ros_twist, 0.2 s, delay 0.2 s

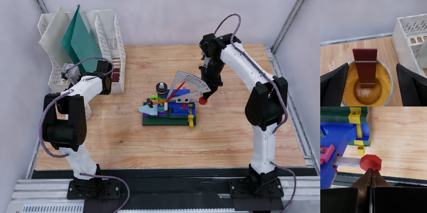R 336 -133 146, -1 14 -99, -2 -99 -14, 0. L 355 422 149, 19 95 -25, 98 -19 3, 69. Camera -200 51 920, 53 0 -85, -1 -100 -1

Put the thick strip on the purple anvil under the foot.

right_twist: {linear: {x: 0.001, y: -0.002, z: 0.000}, angular: {x: 0.00, y: 0.00, z: 0.00}}
right_gripper: {position: 0.000}
left_twist: {linear: {x: 0.004, y: 0.027, z: -0.005}, angular: {x: 0.00, y: 0.00, z: 0.00}}
left_gripper: {position: 0.068}
